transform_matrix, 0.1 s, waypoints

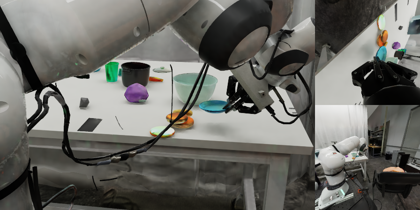R 598 -514 68, 56 40 -73, 59 43 69, 6. Camera -411 -131 442, 93 -16 -33, -17 -99 0
matrix: -0.584 0.587 0.561 0.598 0.812 0.428 0.397 -0.514 -0.007 0.687 -0.726 0.068; gripper: 0.006

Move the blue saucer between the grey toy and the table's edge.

matrix: -0.628 0.571 0.529 0.609 0.779 0.461 0.426 -0.470 -0.001 0.679 -0.734 0.081; gripper: 0.000
